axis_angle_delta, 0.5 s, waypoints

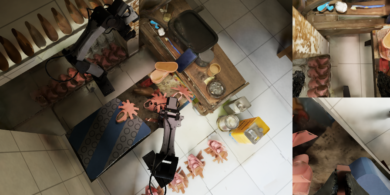R 172 -111 102, -12 9 -99, -63 -78 1, 10. L 270 379 318, 47 1 -88, 3 -100 0, 94. Camera 16 -180 1311, 13 19 -97, 84 -54 0

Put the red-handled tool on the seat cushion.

right position: -13.0 4.0 5.1; rotation: -0.04 -0.05 1.00 7.1; gripper: 0.0
